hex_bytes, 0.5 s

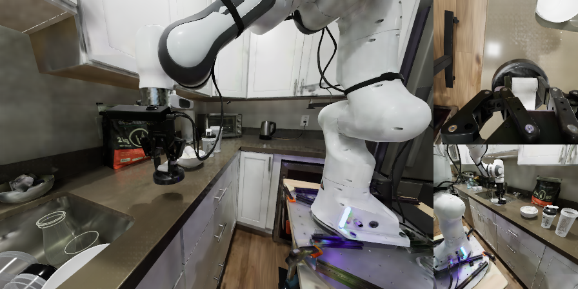R -157 160 378, -2 100 2, -97 -2 23, 41. Camera 284, 0 23 97, 100 -1 0

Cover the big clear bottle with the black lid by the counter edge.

4C37F36797F47FD807FE5
